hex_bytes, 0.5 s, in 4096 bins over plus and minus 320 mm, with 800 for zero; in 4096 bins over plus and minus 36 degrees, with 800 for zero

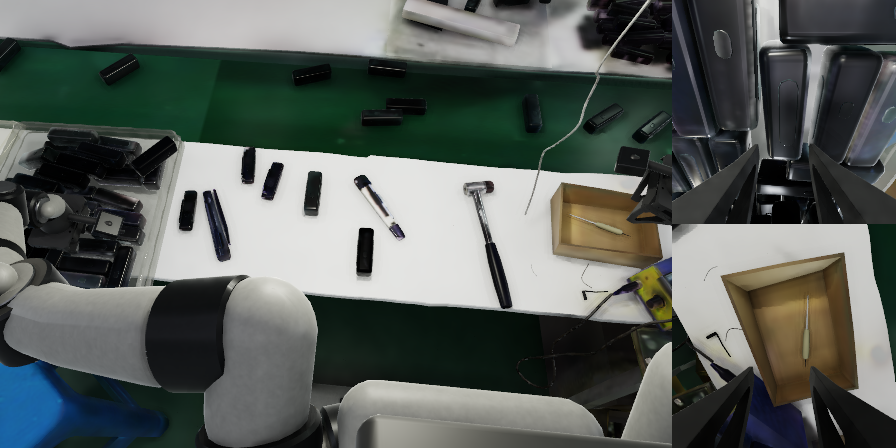R 534 723 392, -18 98 10, 42 -1 91, 44. L -500 809 368, -14 99 1, -7 0 -100, 39. Camera 878, 0 90 45, 100 0 0

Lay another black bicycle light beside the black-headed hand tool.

8008008008008008007F38017FF86A7FF80080190C
